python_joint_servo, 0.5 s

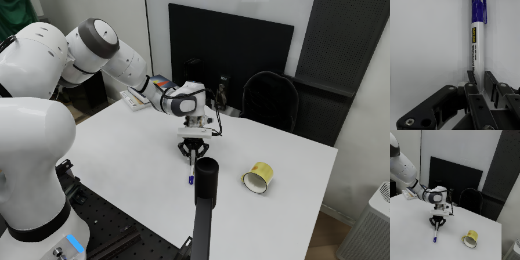R joints 36 77 -38 -85 44 126 -47, 571 -9 20, -30 -17 -94, -49 87 0, 15. Camera -97 -462 809, 66 44 -60, 55 -83 0
arm.servo_j([0.636, 1.342, -0.670, -1.492, 0.767, 2.202, -0.819])
arm.gripper.move(0.015)

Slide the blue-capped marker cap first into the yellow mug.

arm.servo_j([0.699, 1.192, -0.735, -1.622, 0.727, 2.155, -0.845])
arm.gripper.move(0.000)
